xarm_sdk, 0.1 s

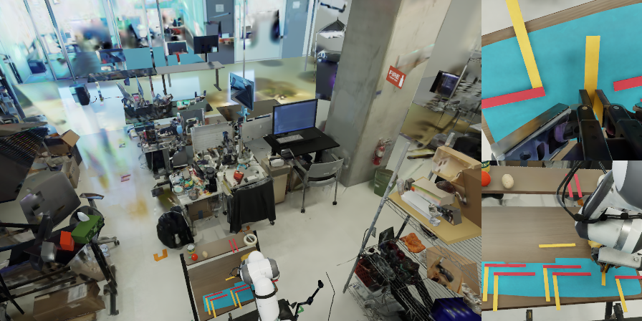R 529 -124 52, -3 0 -100, 22 98 -1, 11. Camera -528 370 2040, 77 -27 -57, -33 -95 0
arm.set_servo_cartesian([528.8, -123.5, 52.3, -179.6, -1.6, 167.2])
arm.set_gripper_position(108)

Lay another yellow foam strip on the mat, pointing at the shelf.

arm.set_servo_cartesian([491.7, -142.2, 57.9, -179.7, -0.5, 178.8])
arm.set_gripper_position(3)
